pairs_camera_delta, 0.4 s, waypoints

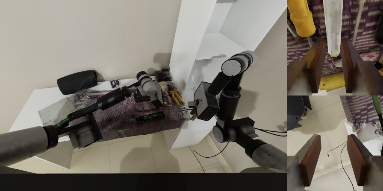R 245 101 581, -10 65 76, 18 -74 65, 26. L 131 46 774, 47 46 75, -4 -84 54, 15. Base. Head 0 49. Camera 634, 0 -66 -75

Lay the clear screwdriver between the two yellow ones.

R: position x=+0 y=+0 z=+0 rotation rx=+0.0 ry=+0.0 rz=-0.1 grip=+1 | L: position x=-29 y=-11 z=-28 rotation rx=-0.7 ry=-2.8 rz=+3.2 grip=+1 | base forward=+0 left=+0 turn_left=+0.0 | head pan=+0.0 tilt=-0.1
